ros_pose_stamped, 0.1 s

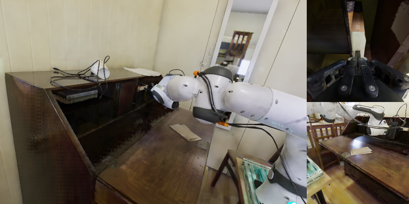R 799 -460 142, 85 -53 -1, 1 -1 100, 0. Camera 341 583 428, 32 -89 -32, -91 -39 17
pose: {position: {x: 0.7994, y: -0.4595, z: 0.1417}, orientation: {x: 0.623, y: 0.346, z: 0.342, w: 0.613}}
gripper: {position: 0.0000}

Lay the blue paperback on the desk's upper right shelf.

pose: {position: {x: 0.7485, y: -0.4441, z: 0.1517}, orientation: {x: 0.623, y: 0.340, z: 0.337, w: 0.619}}
gripper: {position: 0.0404}
